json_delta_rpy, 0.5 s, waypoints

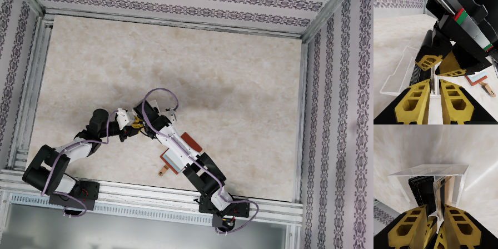R 301 37 67, 23 31 -92, -86 -38 -34, 24. L 282 68 72, 33 -84 -43, -86 -46 24, 13. Camera 55 -150 1451, 18 2 -98, 11 -99 0

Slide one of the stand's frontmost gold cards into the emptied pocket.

{"right": {"rotation": {"roll": 0.1, "pitch": -0.3, "yaw": -0.4}}, "left": {"position": {"x": -4.3, "y": 0.3, "z": -7.0}, "rotation": {"roll": 3.5, "pitch": -1.5, "yaw": -0.6}, "grip": 0.07}}
